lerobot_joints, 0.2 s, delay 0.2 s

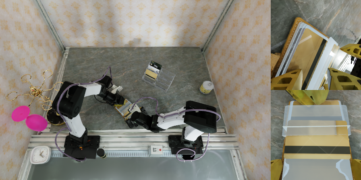R joints 74 91 30 12 24 24, 162 10 23, 55 46 -69, 66 -75 2, 84. L joints -18 101 48 -28 48 -12, 228 73 33, -18 -72 -67, -14 -65 74, 27. Camera -189 15 960, 49 -2 -87, -1 -100 2
{"right_j1.pos": 74.1, "right_j2.pos": 91.3, "right_j3.pos": 29.9, "right_j4.pos": 12.3, "right_j5.pos": 24.0, "right_j6.pos": 23.7, "right_grip.pos": 91, "left_j1.pos": -18.0, "left_j2.pos": 101.1, "left_j3.pos": 48.4, "left_j4.pos": -27.8, "left_j5.pos": 47.5, "left_j6.pos": -12.4, "left_grip.pos": 29}

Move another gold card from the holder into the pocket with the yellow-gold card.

{"right_j1.pos": 75.5, "right_j2.pos": 87.5, "right_j3.pos": 29.8, "right_j4.pos": 4.7, "right_j5.pos": 23.3, "right_j6.pos": 25.8, "right_grip.pos": 85, "left_j1.pos": -19.0, "left_j2.pos": 101.5, "left_j3.pos": 47.7, "left_j4.pos": -27.6, "left_j5.pos": 46.4, "left_j6.pos": -12.8, "left_grip.pos": 30}
